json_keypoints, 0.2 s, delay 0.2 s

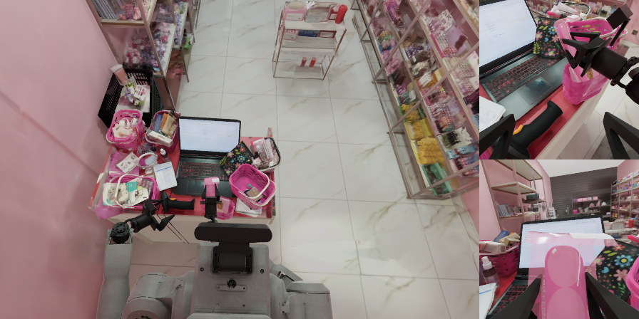R 487 125 194, 98 8 16, 10 -99 -11, 42. L 347 307 240, 61 -67 -43, -74 -68 0, 89. Camera 30 -6 1318, 48 -1 -88, 3 -100 2
{"right": {"points": [369.2, 116.0, 175.6, 484.3, 156.0, 198.0, 490.3, 94.5, 190.9]}, "left": {"points": [273.5, 386.5, 290.6, 306.8, 269.6, 239.5, 387.3, 343.7, 239.5]}}

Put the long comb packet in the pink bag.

{"right": {"points": [368.2, 115.8, 172.0, 482.9, 162.2, 193.9, 490.0, 88.0, 185.7]}, "left": {"points": [273.5, 386.7, 290.4, 306.9, 269.7, 239.7, 387.3, 343.8, 239.6]}}
